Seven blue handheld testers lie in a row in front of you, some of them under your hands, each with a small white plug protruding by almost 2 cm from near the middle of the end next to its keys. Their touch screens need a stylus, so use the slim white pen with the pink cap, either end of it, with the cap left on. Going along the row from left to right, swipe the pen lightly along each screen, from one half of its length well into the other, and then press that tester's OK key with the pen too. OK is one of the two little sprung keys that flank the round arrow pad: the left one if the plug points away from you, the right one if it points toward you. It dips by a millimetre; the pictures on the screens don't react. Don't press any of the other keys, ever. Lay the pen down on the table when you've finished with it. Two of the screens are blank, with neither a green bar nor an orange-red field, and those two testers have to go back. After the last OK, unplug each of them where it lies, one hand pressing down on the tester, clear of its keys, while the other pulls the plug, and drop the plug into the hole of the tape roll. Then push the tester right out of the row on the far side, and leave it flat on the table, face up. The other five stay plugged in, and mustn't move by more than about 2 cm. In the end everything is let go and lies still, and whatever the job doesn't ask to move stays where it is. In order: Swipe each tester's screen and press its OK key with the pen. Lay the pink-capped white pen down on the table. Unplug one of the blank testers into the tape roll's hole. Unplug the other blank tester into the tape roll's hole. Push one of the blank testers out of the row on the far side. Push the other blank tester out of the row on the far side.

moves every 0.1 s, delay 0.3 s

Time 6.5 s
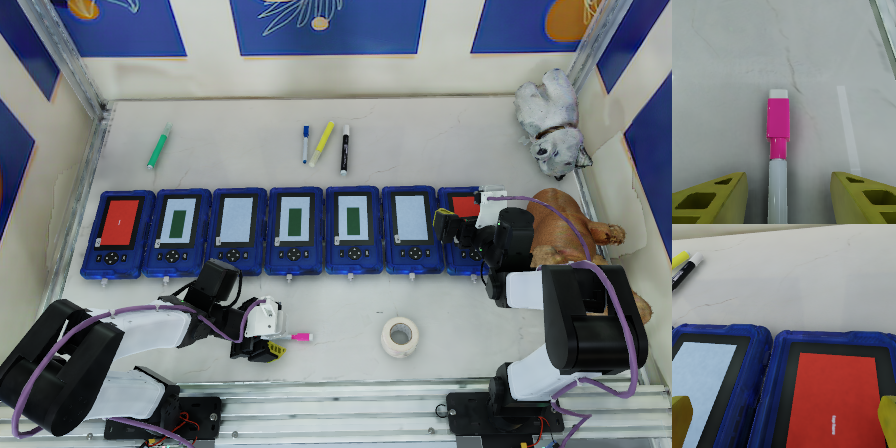C560 R564726388477542588597516517093 L475743325577564498499499400041

hold
hold
hold
hold
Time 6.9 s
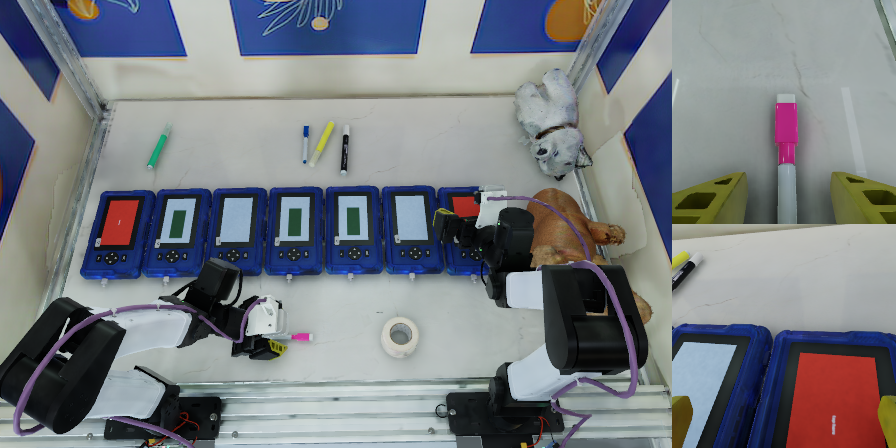C560 R564726388477542588597516517093 L476742326578563499499501400041

L499504499
L499507499
L500507500500500500460
L500504501500499500460
L498504500500499502481
L497504499499499502493
L497504499499499503493
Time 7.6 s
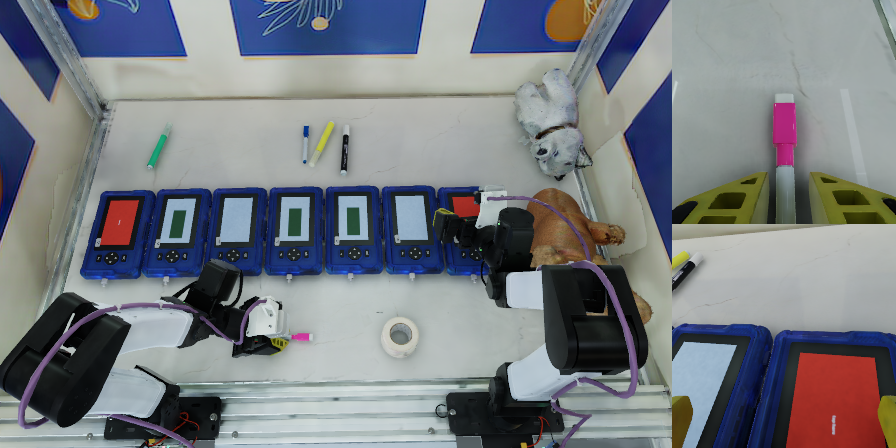C560 R564726388477542588597516517093 L476743326579562499498501400014

L497504499499499503493
L493508491494499505493
L489512484490499507493
L486498482490501508493
L483484481490504509493
L473464495490497507493
L467446514493490503493
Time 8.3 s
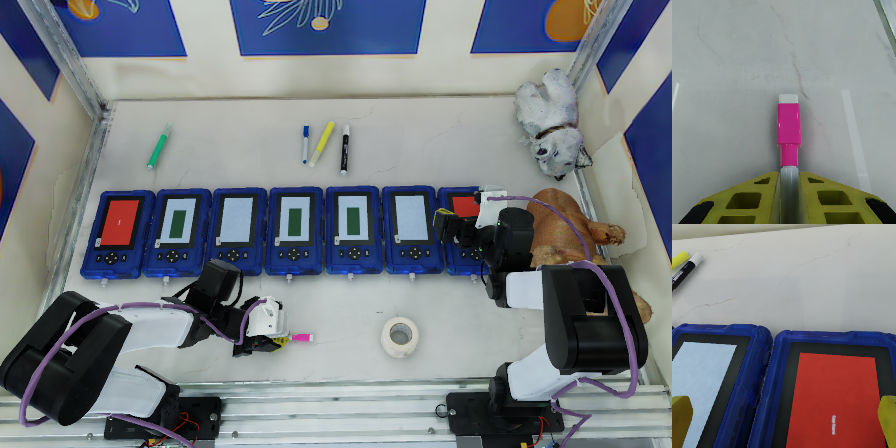C560 R564726388477542588597516517093 L476743326579562498498500400008

L451448529494477505493
L440458529492470509493
L436471524486462510493
L436476524484456510493
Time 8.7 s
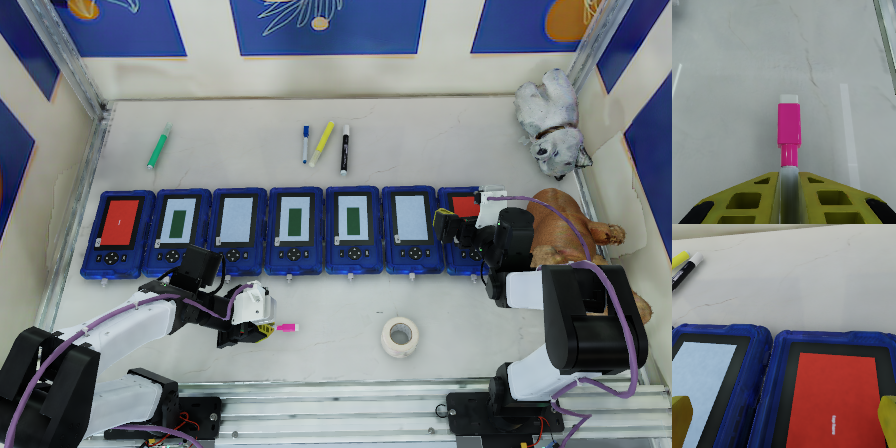C560 R564726388477542588597516517093 L468733331575566504508497400008

L441479522484454509493
L444480521484452508493
L448481525487452508493
L448482531489451508493
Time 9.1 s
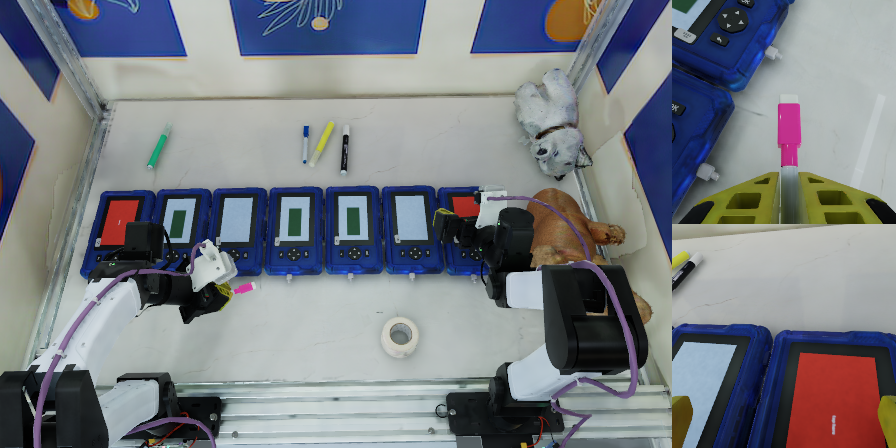C560 R564726388477542588597516517093 L447724344562573527548492413008

L452482534491452508493
L454483535492452508493
L453483539493451508493
L451481544495451509493
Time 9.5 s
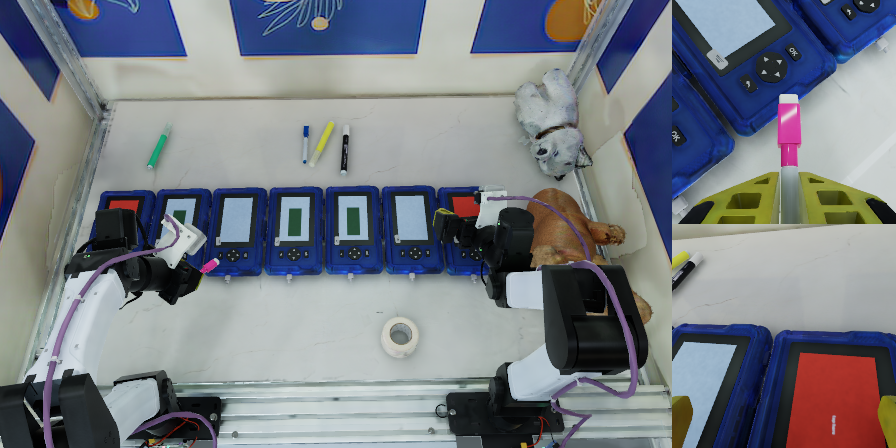C560 R564726388477542588597516517093 L432721352540582540582488444008

L446483546494451510493
L442485545492452510493
L441487549492458509493
L442489551493464508493
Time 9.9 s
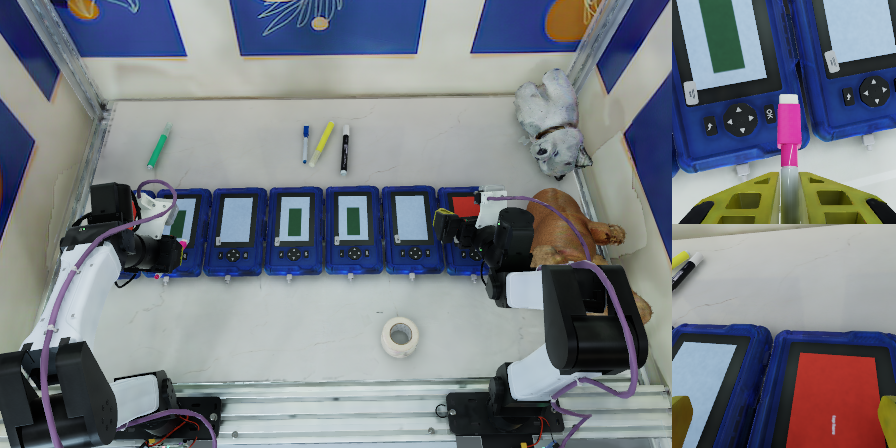C560 R564726388477542588597516517093 L419720362514590541599490487008

L438494547494474508493
L436498541495482508493
L444501534498489507493
L455504531501493506493
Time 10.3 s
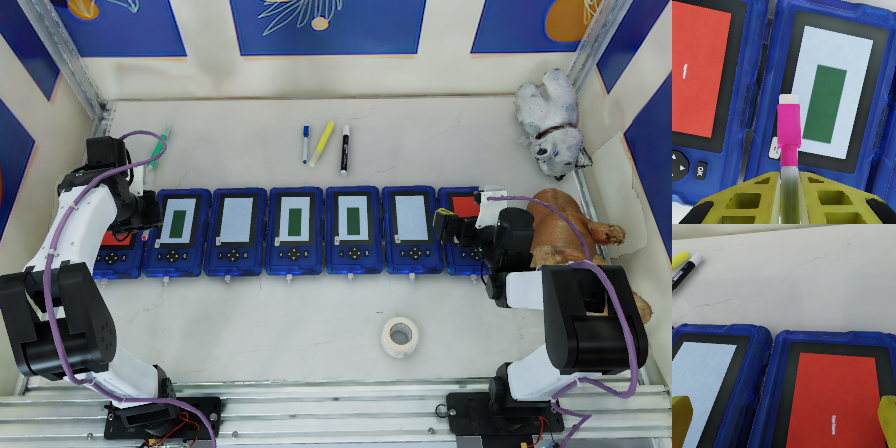C560 R564726388477542588597516517093 L404719381494593535597497524008

L475509515500497504493
L487512505499500503493
L494505504502501502493
L496503505503502500493
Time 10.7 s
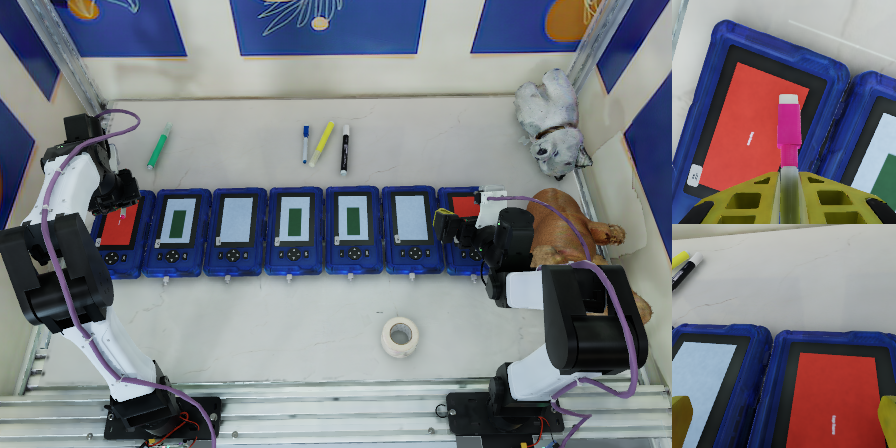C560 R564726388477542588597516517093 L389723391487594531593501536008

L496500505503502500493
L495497506503501500493
L496497506503501500493
L497497505
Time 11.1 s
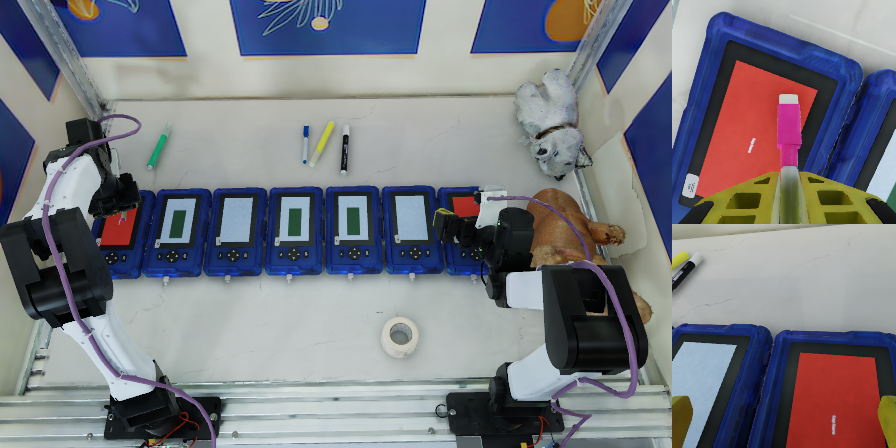C560 R564726388477542588597516517093 L388726391487595529593502536008

L497498505
L497498505
L498498504
L498498503
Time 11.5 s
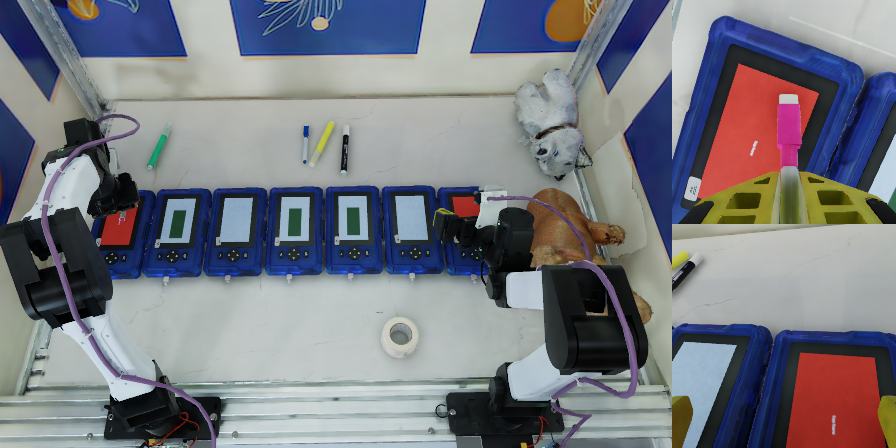C560 R564726388477542588597516517093 L387726392487594530593501536008

L499499502
hold
hold
hold
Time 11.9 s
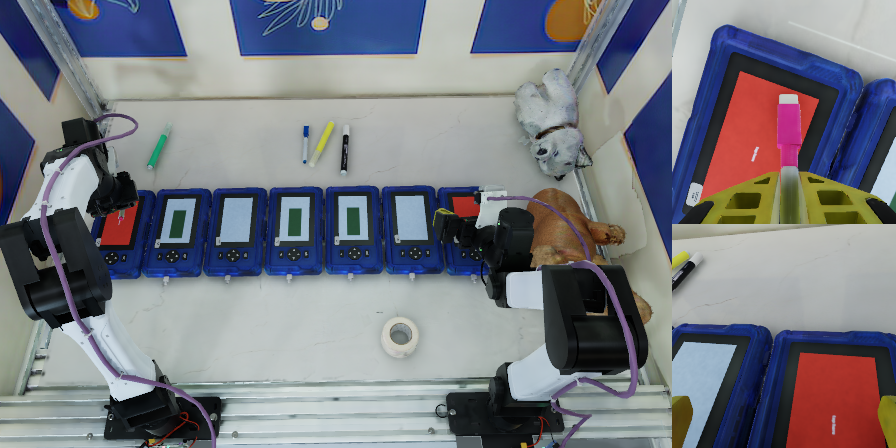C560 R564726388477542588597516517093 L387726393487594532594501535008

hold
L497500502500497502493
L493501504500494504493
L495505503500497502493
L498508503500501499493
L498506502
L498504500
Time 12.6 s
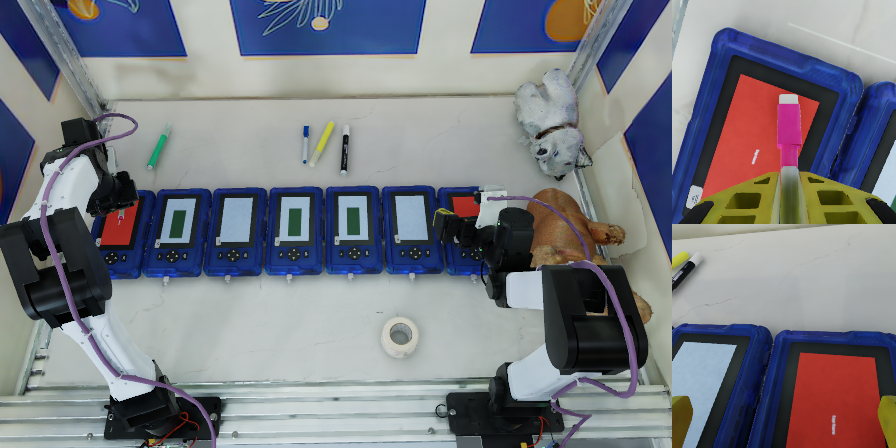C560 R564726388477542588597516517093 L387726393487594532593501535008

L500503500
L501502500
L501502499
L501502499
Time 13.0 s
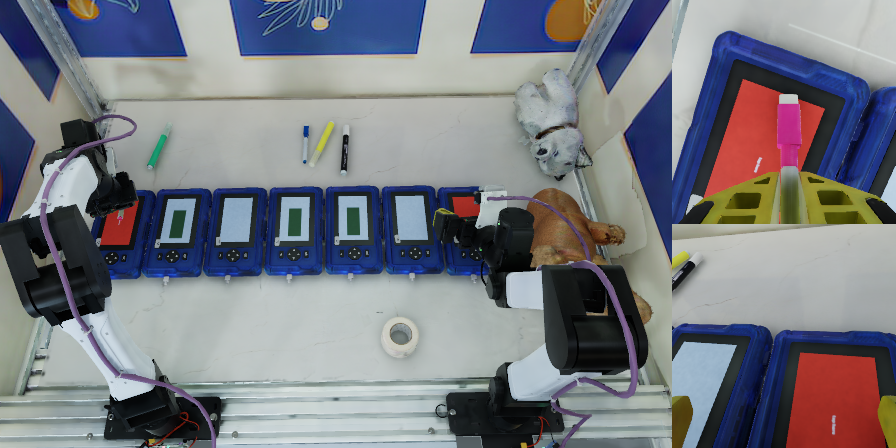C560 R564726388477542588597516517093 L386727394487594532594501535008

L501502499
L501502499
L501502499
L501502499
L501502499
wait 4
L500497499502500501493
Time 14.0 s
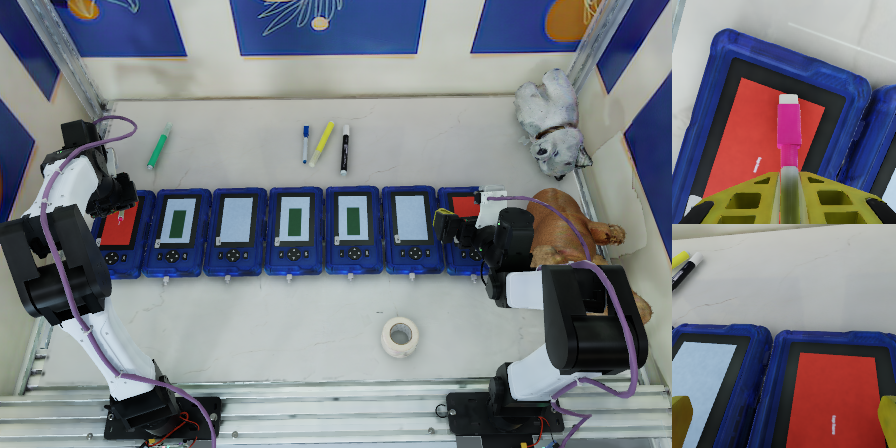C560 R564726388477542588597516517093 L386728393488594532594500535008

L500494497504500502493
L501500491501500501493
L502501487500500501493
L502498480
L502499470498500500493
L502498462497499499493
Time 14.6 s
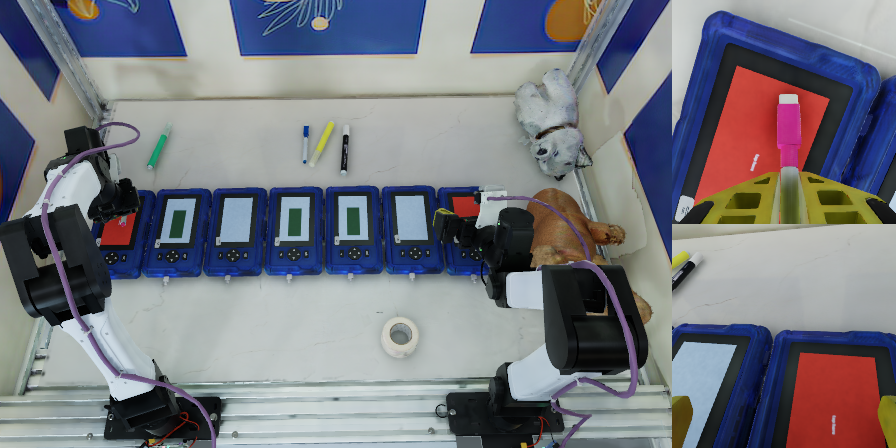C560 R564726388477542588597516517093 L386731392488594532594501535008

L501498457496499499493
L501498455496499499493
L502498456496500499493
L502498458496500499493
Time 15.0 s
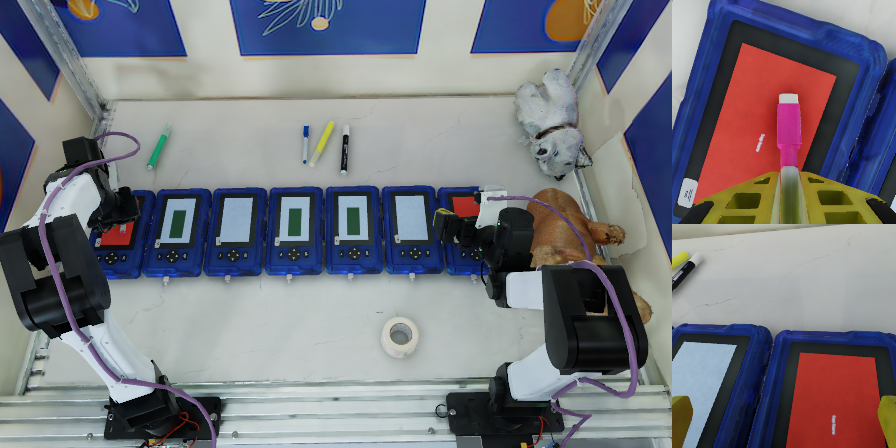C560 R564726388477542588597516517093 L386731387487593534594500535008

L502499459497500499493
L503490463497500499493
L504482467497500499493
L511476466497499500493
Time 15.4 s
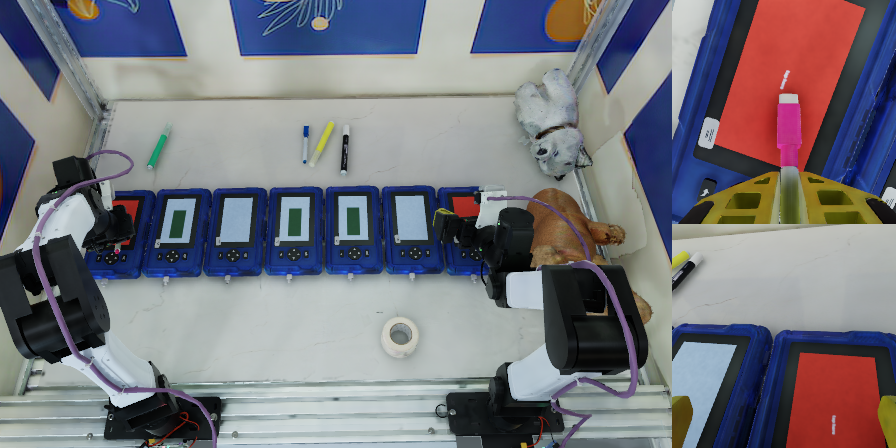C560 R564726388477542588597516517093 L386731376487593534594500535008

L519472462498498501493
L520477460498497502493
L517485461497496503493
L510499475497496503493
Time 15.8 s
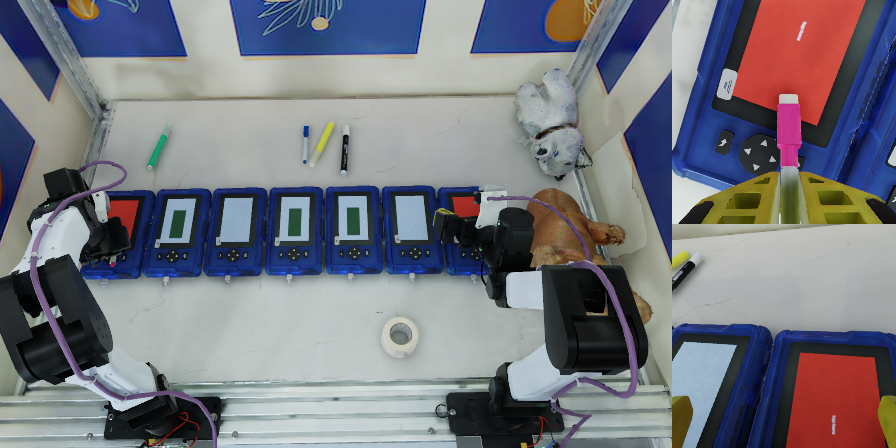C560 R564726388477542588597516517093 L387728368487594533594501535008

L502507487497496503493
L498507494499498501493
L496504498501501500493
L496501500
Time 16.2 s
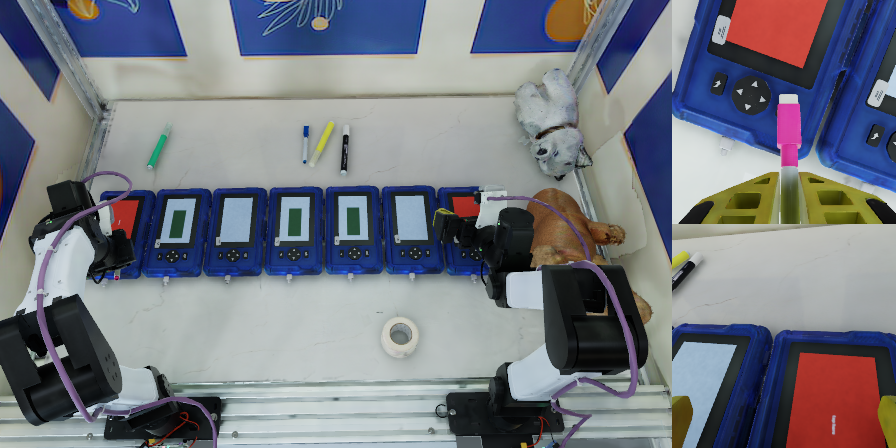C560 R564726388477542588597516517093 L392726360487594532593501535008

L497499501
L498497501
L498497501
L498497501
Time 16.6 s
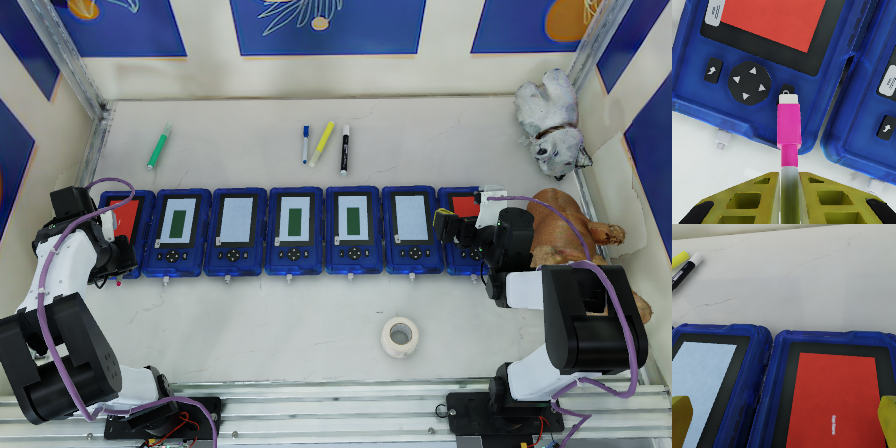C560 R564726388477542588597516517093 L392728358487594531594501535008

L498497500
L499497500
L499497501
L500497501
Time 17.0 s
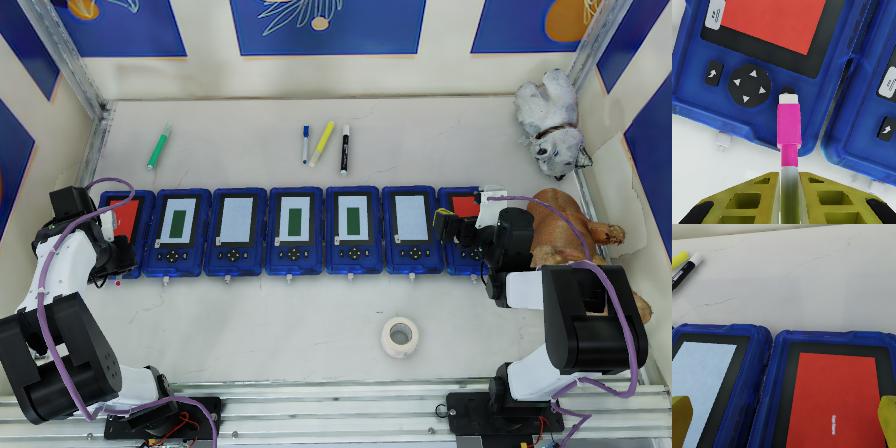C560 R564726388477542588597516517093 L392728359487594531594501534008

L500497501
L500497501
L500497501
L500497501
L500498501
L499492501500498502493
L499488501499496504493
L498493501499496504493
L498499500500496503493
L498503498500498501493
L498504498500501499493
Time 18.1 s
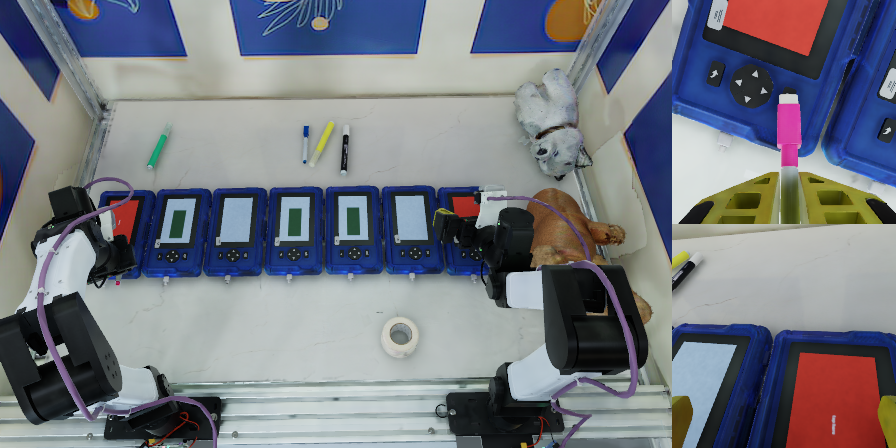C560 R564726388477542588597516517093 L392728359487594532594501535008

L498504498
L499503498
L500503499
L501503499
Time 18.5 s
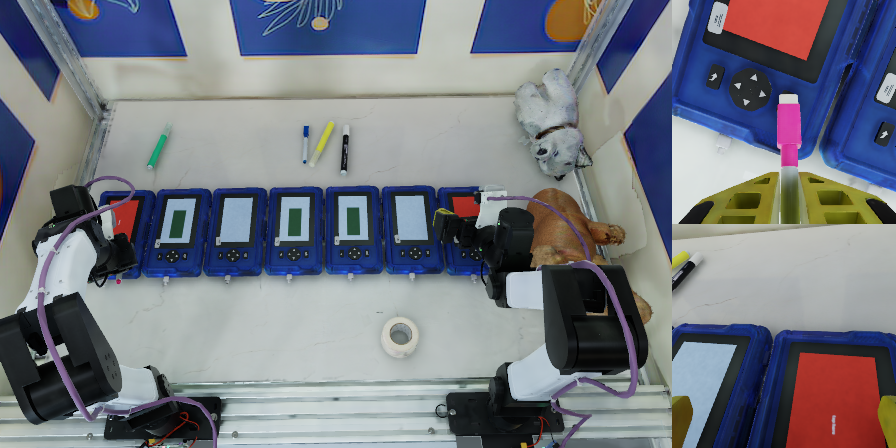C560 R564726388477542588597516517093 L392728359487594532593501536008

L500503499
L500503499
L500503499
L500503499
L500503499
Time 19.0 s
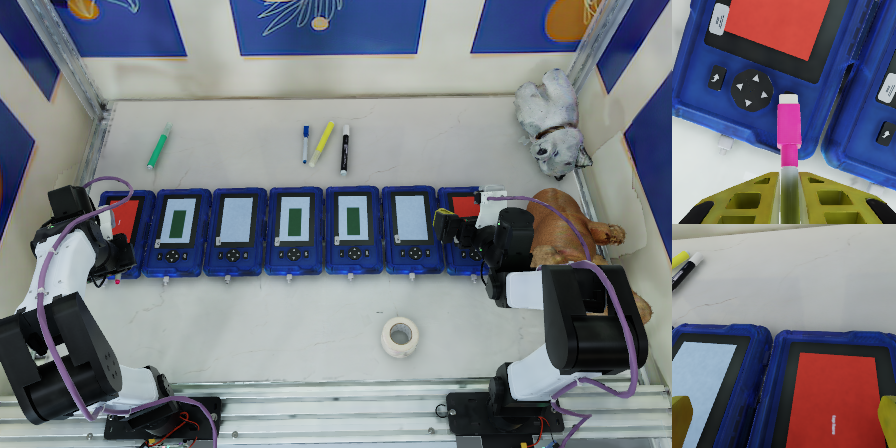C560 R564726388477542588597516517093 L391728359487594532594501535008

L500502499
L500502499
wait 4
L500504500
L501507500
L501509500
L501509501
L501507500
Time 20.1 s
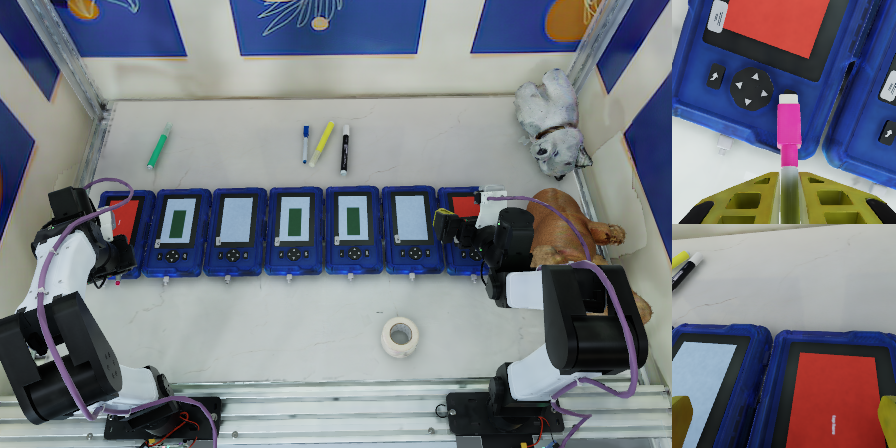C560 R564726388477542588597516517093 L391729359487594532594501535008

L502506498499500499493
L502507497
L502507497498499499493
L502493497499500500493
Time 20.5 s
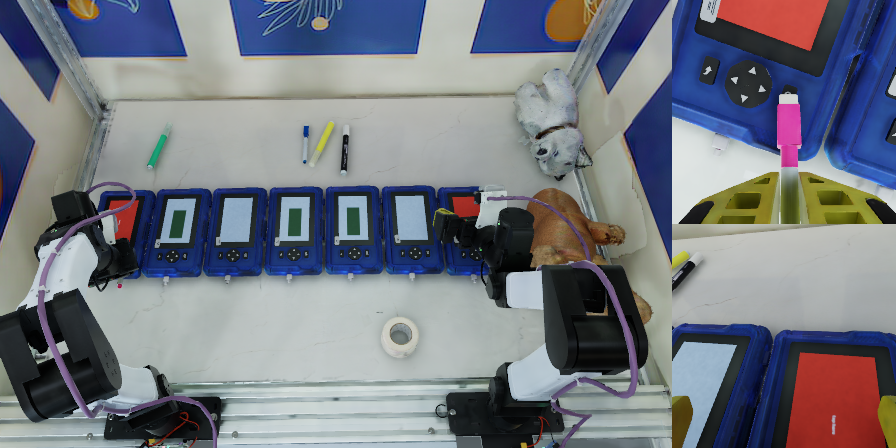C560 R564726388477542588597516517093 L392731358488594532594501535008

L501479498
L506473509499500502493
L510467520499501503493
L521472535499504503493
L530481542497507502493
L534492544495509502493
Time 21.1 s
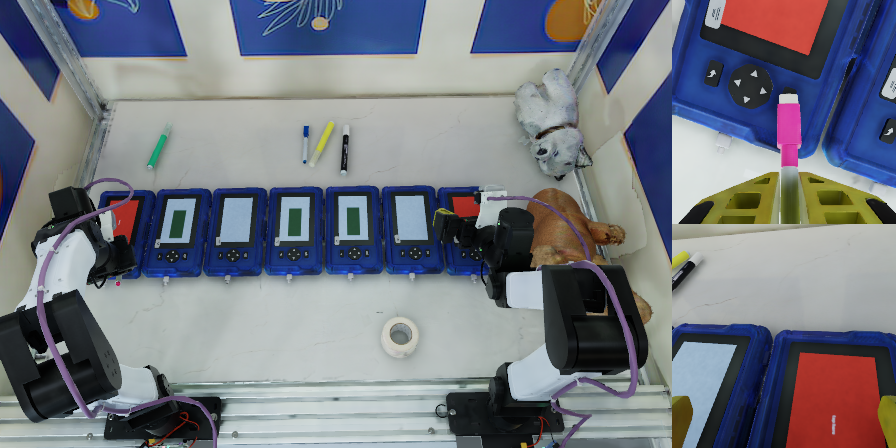C560 R564726388477542588597516517093 L392727360488594532594500534008

L533495545495510502493
L531496548497509503493
L530498550499509503493
L524504543500506504493
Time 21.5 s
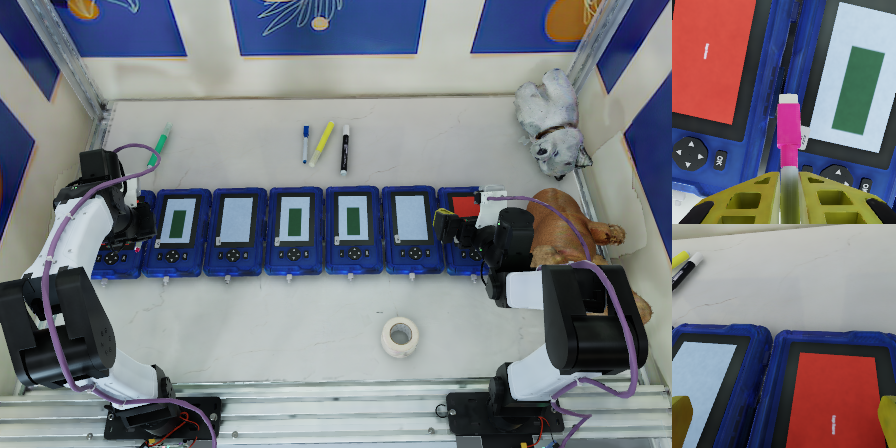C560 R564726388477542588597516517093 L403723376493594535598500521008

L518508536502504504493
L508511517501500504493
L501509505502498503493
L497507494501498503493
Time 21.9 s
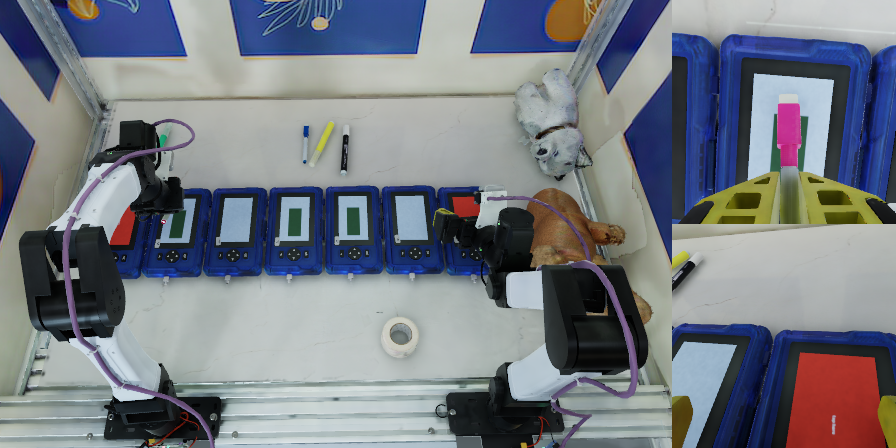C560 R564726388477542588597516517093 L414725391497594534600500508008

L497511485498498503493
L495505479498499503493
L494502473498500503493
L496502464497500502493
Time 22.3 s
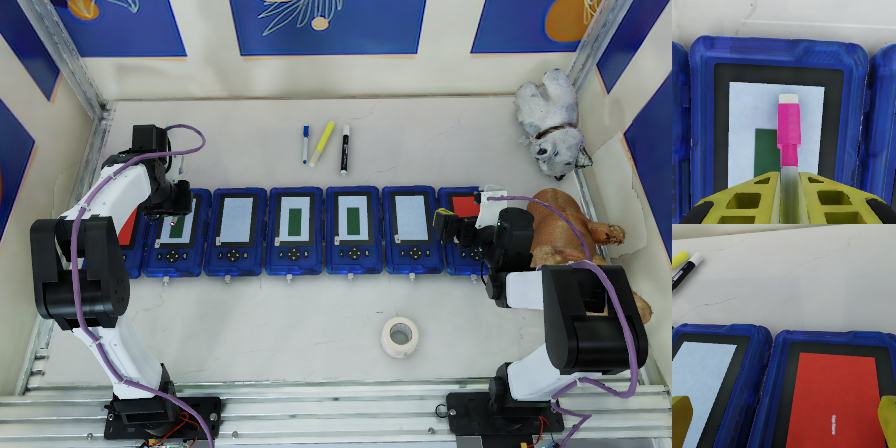C560 R564726388477542588597516517093 L415730392497594533600500507008

L498502458496500501493
L500501456496500500493
L502501457496500500493
L502502458496500500493
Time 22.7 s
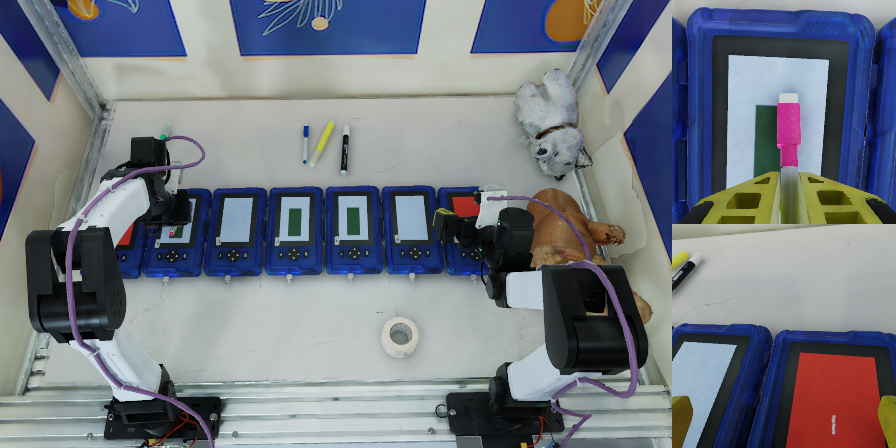C560 R564726388477542588597516517093 L415731387497594535600501506008

L501502460496500500493
L501493464496500500493
L501485467495500500493
L507478466497498501493
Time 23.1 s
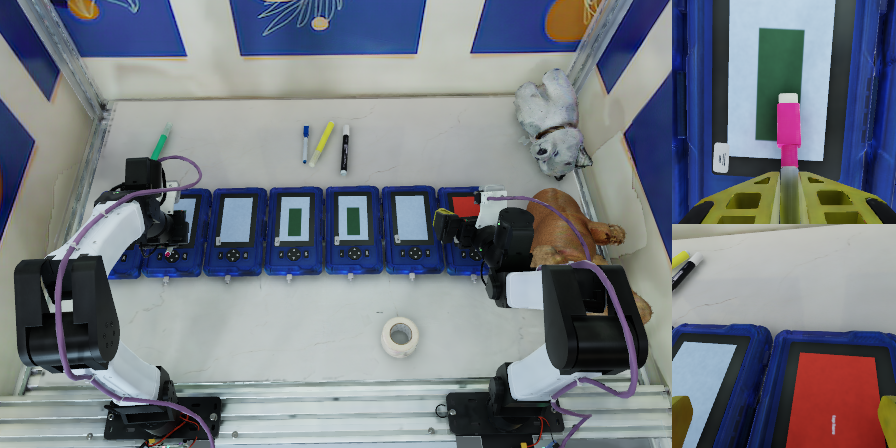C560 R564726388477542588597516517093 L415732375497594534600501506008

L512475463499496503493
L515481462499496504493
L515489463498497504493
L506503475497496504493
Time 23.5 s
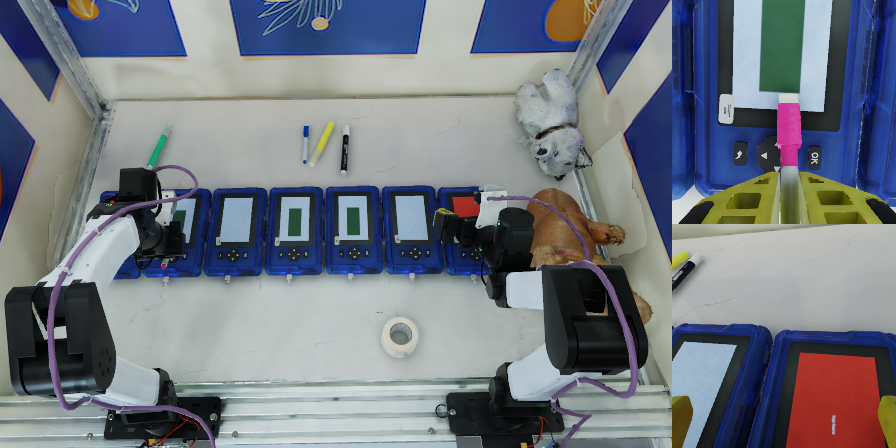C560 R564726388477542588597516517093 L416728368497594534600501507008

L499510488497495504493
L497509495498497502493
L498506499499500499493
L498503500
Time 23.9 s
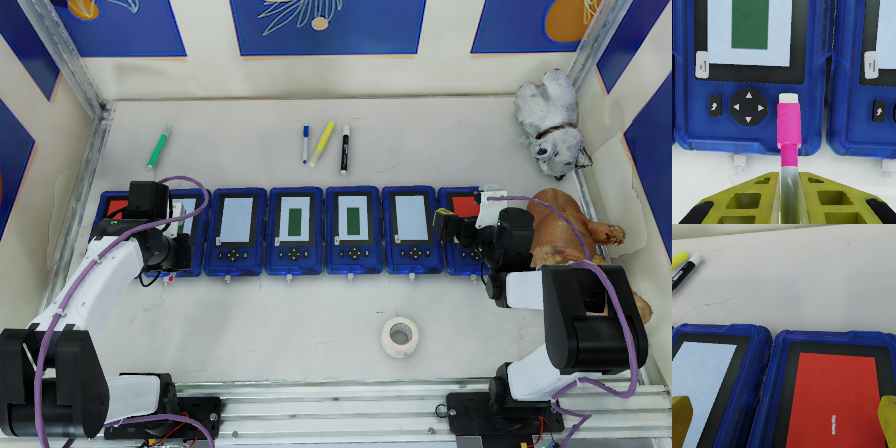C560 R564726388477542588597516517093 L421726360497594535600501506008

L499501501
hold
hold
hold
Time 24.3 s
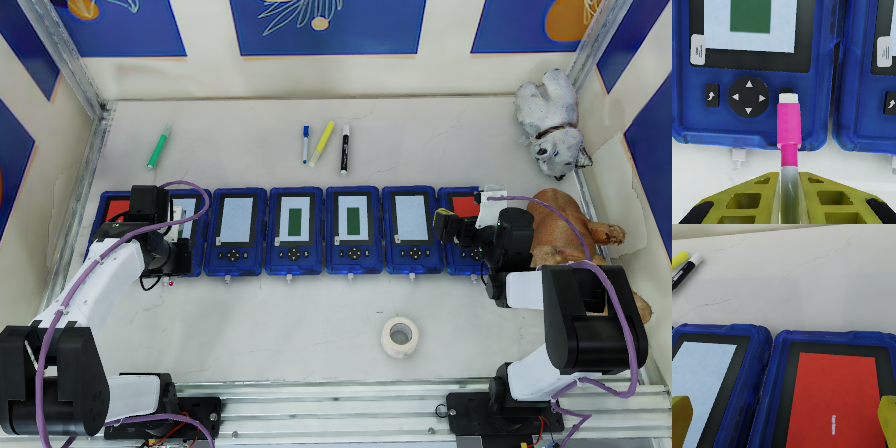C560 R564726388477542588597516517093 L421728359497594533600501507008

hold
L500505500
L500509500
L500511500
L500509501
L500506500
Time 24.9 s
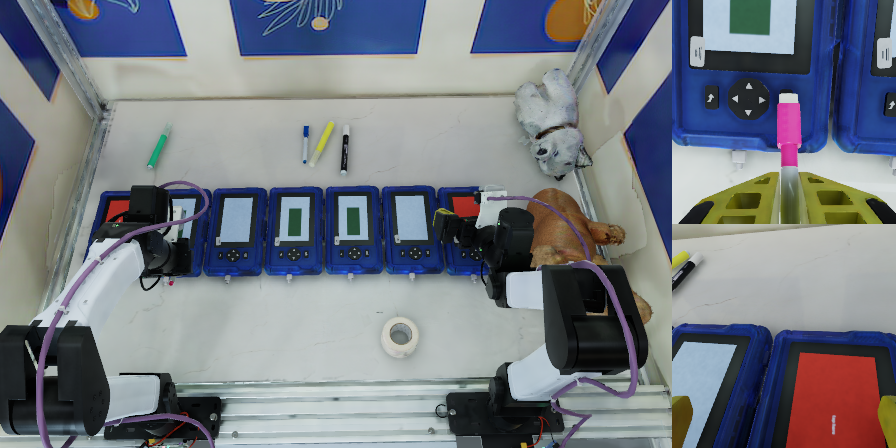C560 R564726388477542588597516517093 L421728359497594534600501506008

L500505498499500500493
L500506497
L500507496498500500493
L500493498499500501493
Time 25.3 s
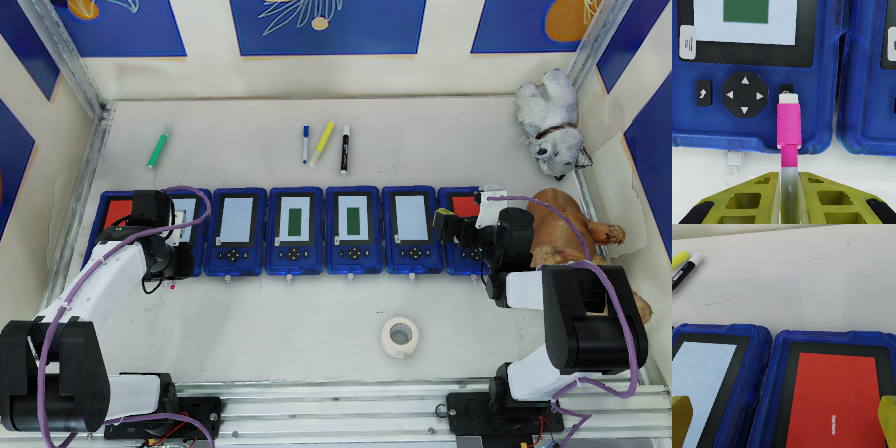C560 R564726388477542588597516517093 L421731359497594533600501506008

L500479500501500501493
L506473510501501501493
L513467520500502502493
L525471534500509502493
L535482541497514501493
L537492544495516501493
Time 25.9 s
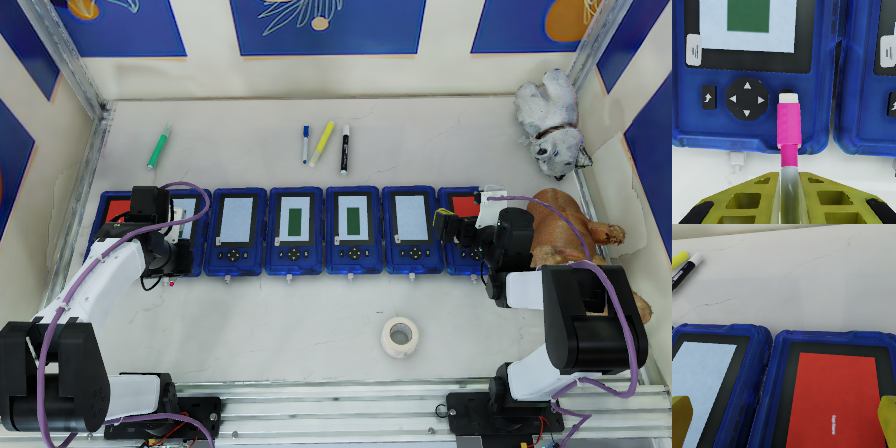C560 R564726388477542588597516517093 L421727361498594534600500506008

L536494546496516502493
L537496546497516501493
L537499545497516501493
L532505539499513500493
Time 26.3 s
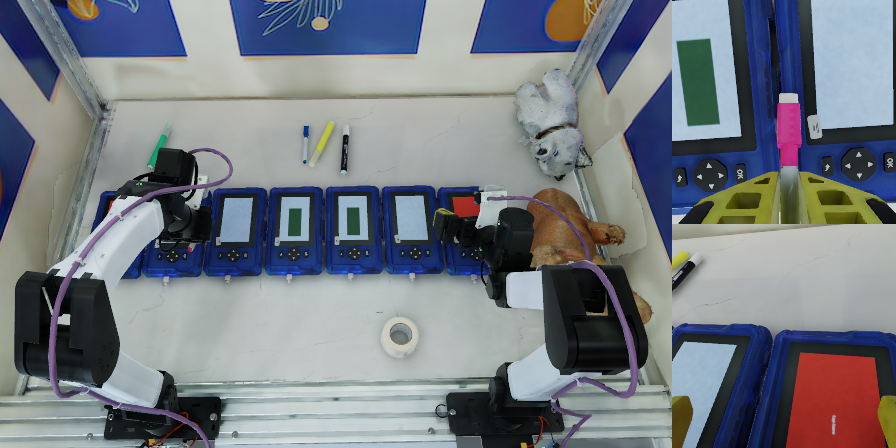C560 R564726388477542588597516517093 L432723377502594534600501492008

L526509534501510500493
L515511512500505500493
L509507502502501500493
L504506492501499500493
